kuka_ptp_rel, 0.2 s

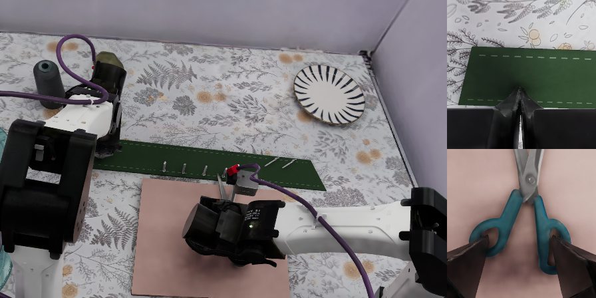R joints 66 104 63 -39 36 74, 202 -21 31, 59 -11 -80, -19 -98 0, 77. L joints -14 113 75 -28 -4 -7, 409 215 20, 40 -3 -92, -9 -100 -1, 0. Camera -112 203 858, 52 -25 -82, -13 -97 22

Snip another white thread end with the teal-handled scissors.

R: PTP_REL {A1 -0.55, A2 0.07, A3 0.32, A4 0.16, A5 -0.09, A6 -0.69}
R: GRIP(78.3)
